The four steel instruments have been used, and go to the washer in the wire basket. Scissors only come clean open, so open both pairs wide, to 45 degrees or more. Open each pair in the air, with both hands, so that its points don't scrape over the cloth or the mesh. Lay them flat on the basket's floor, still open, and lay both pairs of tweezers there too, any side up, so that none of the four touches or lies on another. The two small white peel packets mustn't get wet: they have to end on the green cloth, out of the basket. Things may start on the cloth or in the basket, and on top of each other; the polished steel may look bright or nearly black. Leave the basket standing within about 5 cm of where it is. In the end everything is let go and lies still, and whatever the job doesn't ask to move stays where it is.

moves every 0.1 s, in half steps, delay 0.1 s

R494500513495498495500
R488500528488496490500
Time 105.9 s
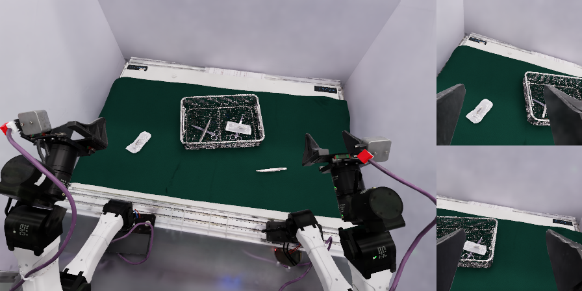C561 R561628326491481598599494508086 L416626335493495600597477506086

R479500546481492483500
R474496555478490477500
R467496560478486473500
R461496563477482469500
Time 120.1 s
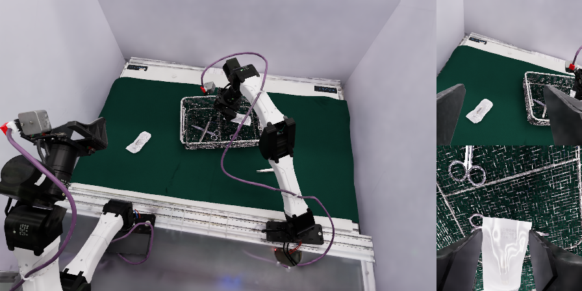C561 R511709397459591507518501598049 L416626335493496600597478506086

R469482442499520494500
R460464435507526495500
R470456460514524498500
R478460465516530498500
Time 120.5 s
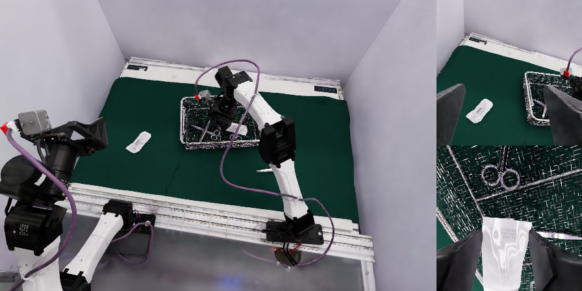C561 R504709383463593502524507597049 L416626335493496600597478506086

R484472464516534498500
R492488451511536494500
R491490443514536496500
R487486439516536500500
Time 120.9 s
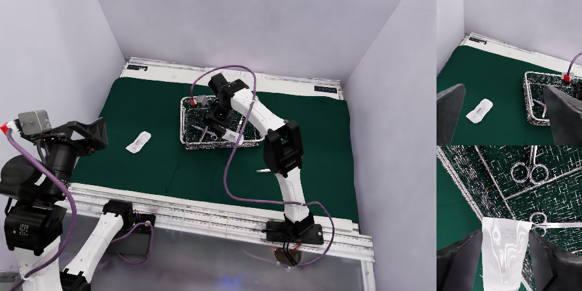C561 R501708372466594508537506593049 L416626335493496600597478506086

R493490438518538501500
R497488470518530501500
R500498474519530503500
R505510469517532504500
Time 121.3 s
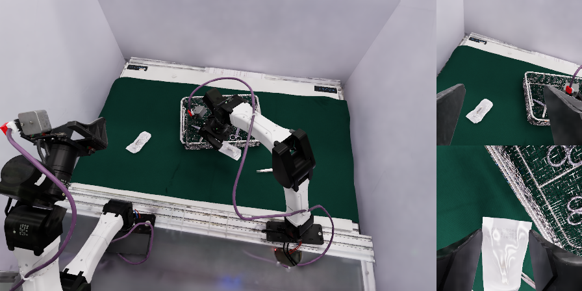C561 R499707360467593514547504588049 L416626335493496600597478506086

R514524445514534502500
R512530446515534504500
R506534457519532507500
R505534477519528507500
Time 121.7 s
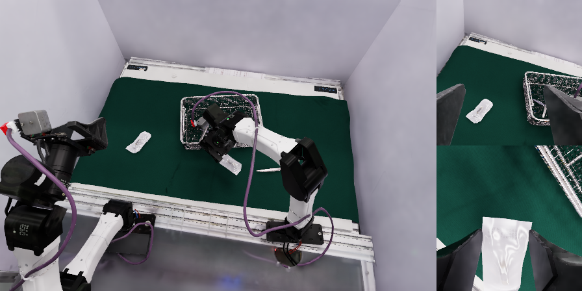C561 R501712348470594516557504582049 L416626335493496600597478506086

R503544495517524507500
R499544508517520507500
R500538514517516505500
R499534518517510504500
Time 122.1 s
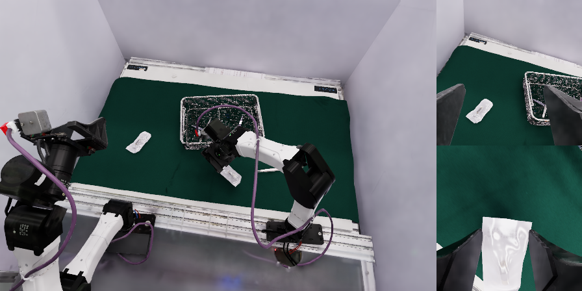C561 R502721342471594520564504576049 L416626335493496600597478506086

R495526523517508504500
R498524525517506504500
R501526522514506502500
R503528520512504500500
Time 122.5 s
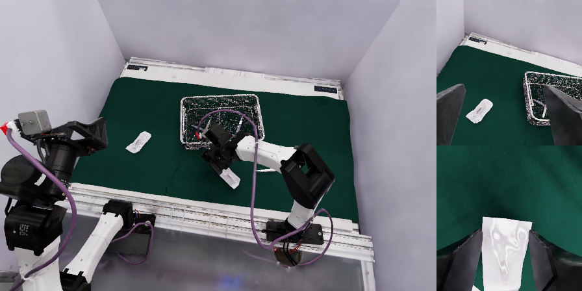C561 R501724342469592523566503575049 L416626335493496600597478506086

R505526517510504498500
R505528517510504497500
R508532515509504495500
R510532513507504495500
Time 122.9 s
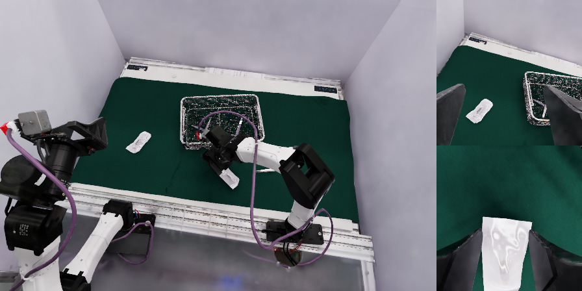C561 R500726343467591525566503575049 L416626335493496600597478506086

R512532512507504495500
R510528513507504495500
R510526513507504495500
R510524513507504495500
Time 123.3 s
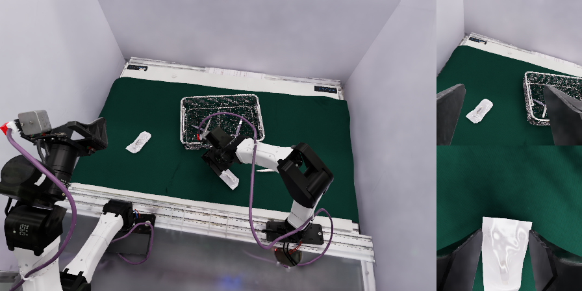C561 R500727343467591525566503575049 L416626335493496600597478506086

R512520512507504495500
R512520510507504495500
R512520510507504493500
R512520510507504493500
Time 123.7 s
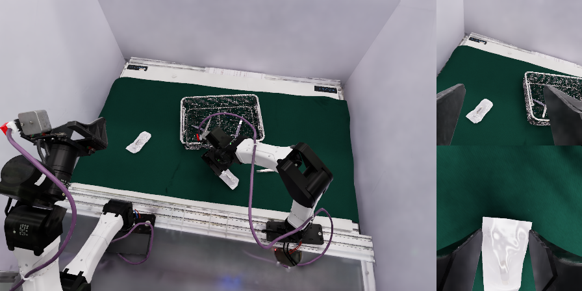C561 R500728343467591526566502575049 L416626335493496600597478506086

R510516511505504495500
R505508507
R503502506
R501498504
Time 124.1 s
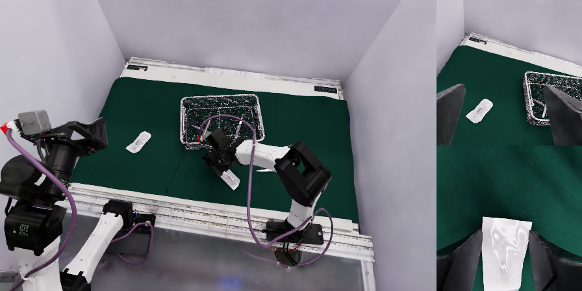C561 R501730344470591528567499574049 L416626335493496600597478506086

hold
hold
hold
hold
R502500498498500500514
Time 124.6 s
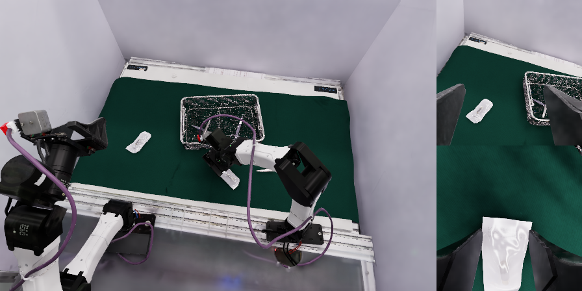C561 R501730345470591529567499574049 L416626335493496600597478506086

R500500498498500500514
R500500498498500500511
hold
hold
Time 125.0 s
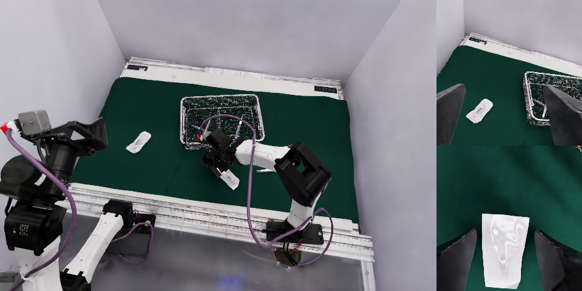C561 R501730345470591529567499574062 L416626335493496600597478506086

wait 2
R500490498 L509504521494504501500
R500480498 L516510540486506502500
R502464500 L528518564478510503500
R498448502 L537522583473512506500
R493444507 L534516564481512505500
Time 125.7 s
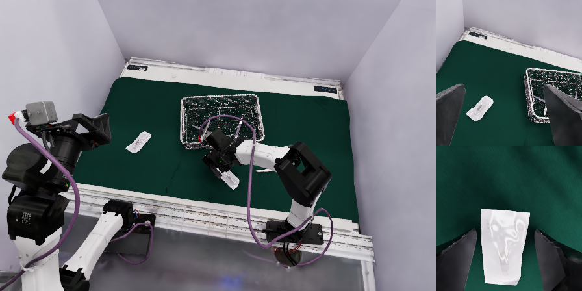C561 R503730343472592526567499574062 L418629343495505600598480506086

R498432510505500505500 L535516557483512505500
R508426511507502505500 L532512552484510504500
R512422510505504505500 L537510555484512504500
R529418516505508505500 L543520566481512505500
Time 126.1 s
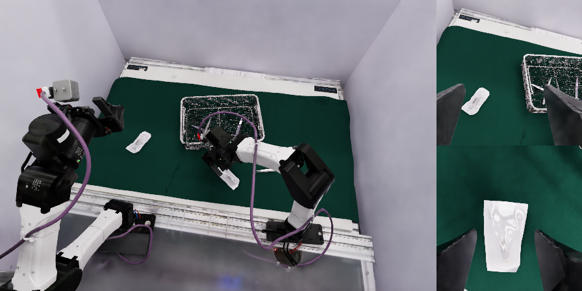C561 R503724343472592527567499574062 L424633352501517599598483502086

R543420520505514503500 L547530568479512505500
R557422518505516503500 L550530565481514505500
R558424511504516501500 L552528559481514505500
R558424507505516503500 L551528557483514505500
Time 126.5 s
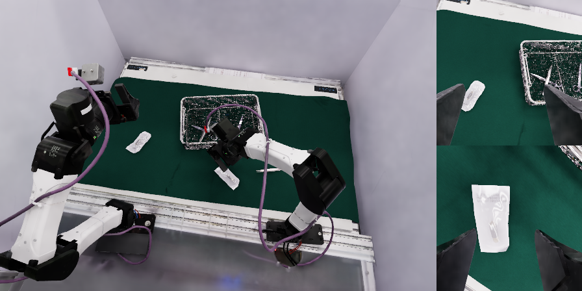C561 R510715345474592529573499569062 L431641364505532595599487499086

R557428505504514501500 L553526555484514502500
R553434502502514502500 L554532550484516502500
R547440501502512502500 L556536548482516503500
R542446500502512502500 L560532546484516502500
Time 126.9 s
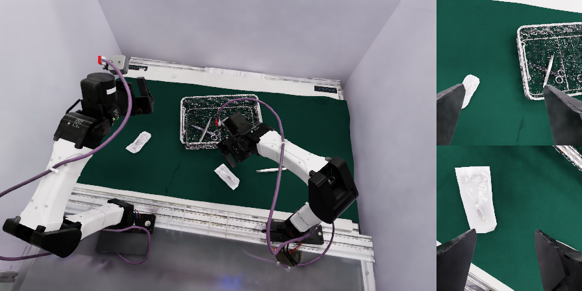C561 R517708345476592531577499563062 L438651374508546588600491496086

R536452500505510503500 L561532543486516502487
R531454501505508503500 L561540539484516504487
R525456502505506503500 L558544538484514504490
R516466502505504503500 L558544538484514504488
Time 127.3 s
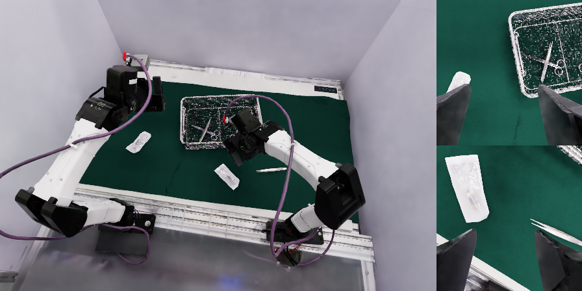C561 R522705344478592532580499560062 L446660380511557581599495490074

R509470505505502503500 L558544536486514504489
R503472508507502503500 L558546534486514502492
R503474508507502503500 L559550529486514502489
R501474508507502503500 L561550529486514502489
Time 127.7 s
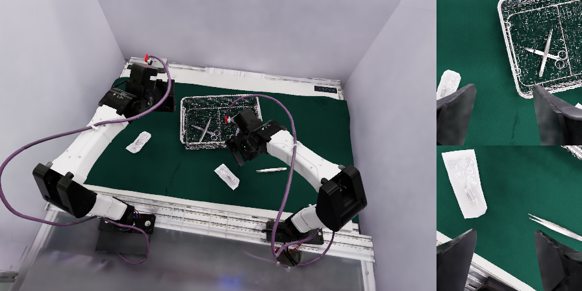C561 R523704344478592531580499560062 L452670385512566575599498486062

R501474508507502503500 L561550527486514502492
R501474508507502503500 L561552525486514502489
R501482508 L560554521486514504489
R503492504 L560556519486514504492
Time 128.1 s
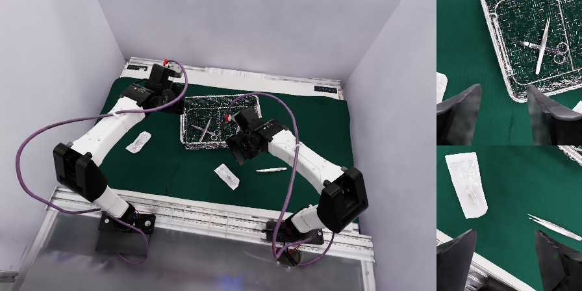C561 R523701345476591534581499559062 L461683388512575565598501480043

L559560515486514504489
L554562512486514504490
L552564510486512504492
L554564508486512504492
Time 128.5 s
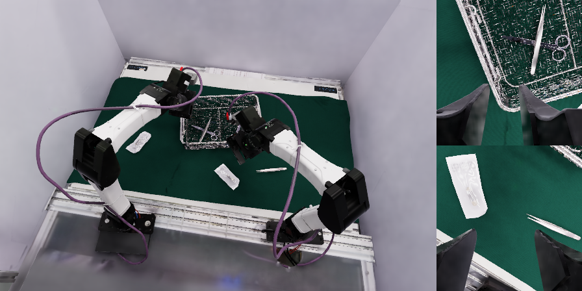C561 R523701345477591534581499559062 L468696390511582556597503475033

L554564506486512504493
L551562504486512502495
L547558501486512502500
L542552500488510502500
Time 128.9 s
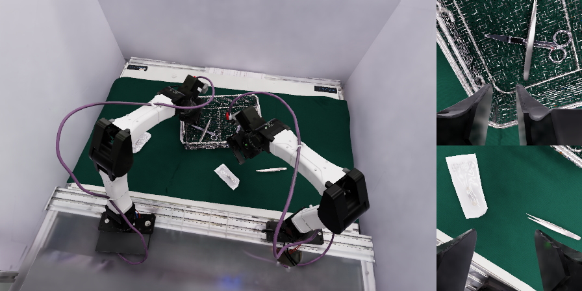C561 R523701345477591534581499559062 L474708390510587547595506470027

L538544498490510502500
L530524497494508499500
L524518498498506498500
L520514501498506498500
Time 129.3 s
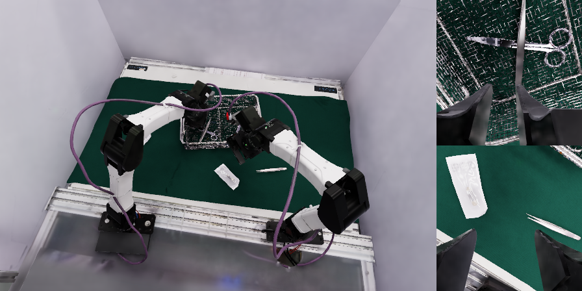C561 R523701345477591534581499559062 L477716389509590543594506467027

L520516501498506498500
L518522499496506499500
L518518499498506498500
L516512500
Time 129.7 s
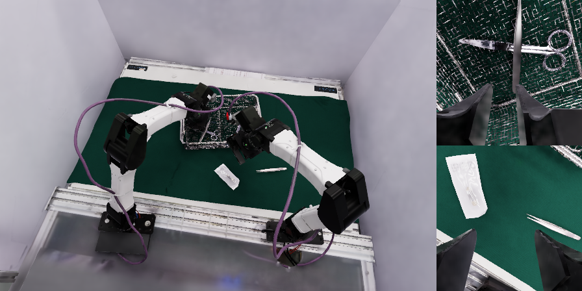C561 R523701345477591534581498559062 L478719389508591541594507467027

L514512500
L512516498
L509522495
L504522489494504501500
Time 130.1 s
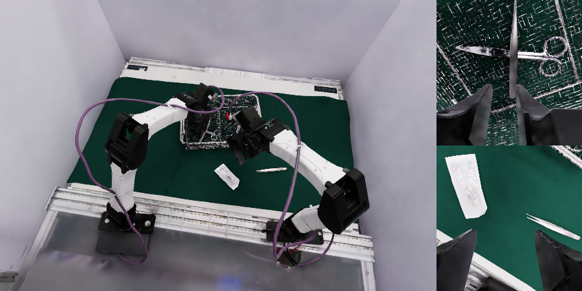C561 R523701345477591534581498559062 L479719390510590543594506466027

L504520487494504501500
L502516488494504501500
L502512488494504501500
L504512487494504501500
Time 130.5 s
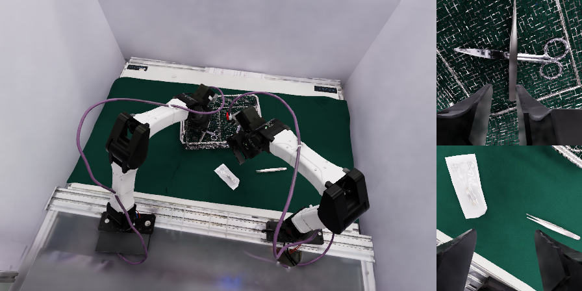C561 R523701345477591534581498559062 L479721390510590543594506466027

L504512487494504501500
L502510490496504501500
L501506492
L499504494
hold
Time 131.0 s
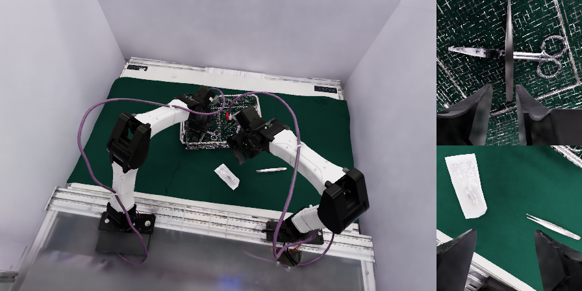C561 R523701345477591534581498559062 L480722389510591541593505465027

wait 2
L502512498
L505520495
L510524497
L510522502
